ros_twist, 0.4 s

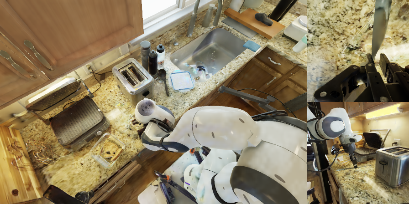R 439 62 100, 23 -4 -97, 24 97 2, 17. Camera 159 199 938, 36 -29 -89, -62 -79 0

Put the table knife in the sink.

twist: {linear: {x: 0.000, y: -0.002, z: 0.000}, angular: {x: 0.00, y: 0.00, z: 0.00}}
gripper: {position: 0.000}
